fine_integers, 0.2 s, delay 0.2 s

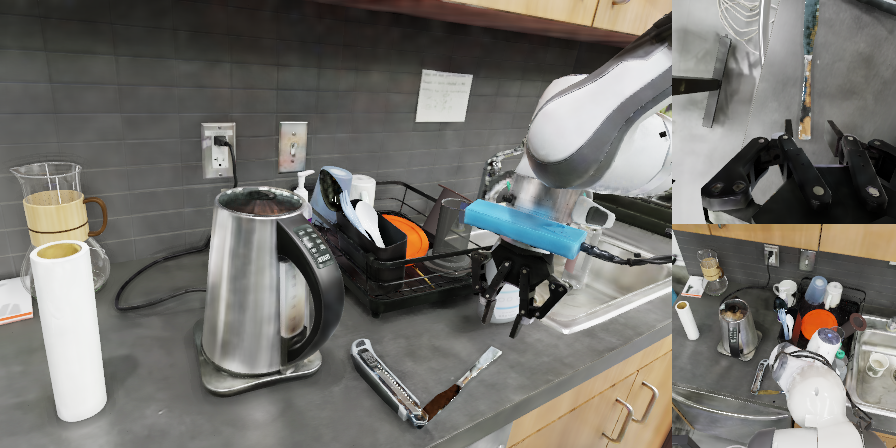R 385 65 71, -3 17 -98, 98 20 0, 40. Camera 99 577 417, 76 -54 -37, -55 -83 8
38497,6463,7086,-18947,-23272,-1687,3994

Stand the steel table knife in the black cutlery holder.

38617,7390,6097,-18956,-23251,-1657,3992
